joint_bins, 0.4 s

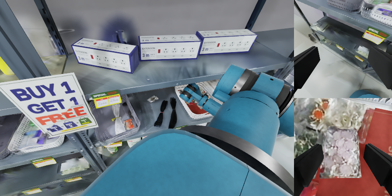R joints 93 -65 93 93 -9 -105 -79, 182 -799 25, -17 -53 -83, -95 32 -1, 60. L joints -98 -63 166 -123 36 87 -76, 487 300 117, 78 0 -62, 0 -100 0, 72. Torso joints 414. Base. Head -49 46. Camera 40 -44 772, 46 -52 -72, -75 -66 0

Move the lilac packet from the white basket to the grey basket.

128 128 128 128 128 127 128 68 128 128 128 128 128 128 128 255 128 128 128 128 128 128
